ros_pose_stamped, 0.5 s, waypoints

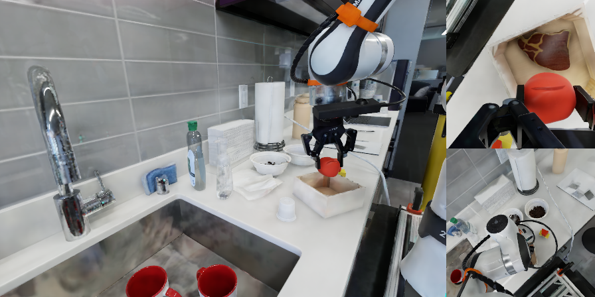R 259 -153 108, -13 0 -99, 78 62 -11, 53. Camera 97 456 353, 65 -70 -31, -74 -67 -4
pose: {position: {x: 0.2589, y: -0.1533, z: 0.1083}, orientation: {x: -0.436, y: -0.898, z: 0.031, w: 0.058}}
gripper: {position: 0.0527}

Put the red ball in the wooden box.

pose: {position: {x: 0.2601, y: -0.1602, z: 0.1038}, orientation: {x: -0.426, y: -0.902, z: 0.025, w: 0.059}}
gripper: {position: 0.0131}
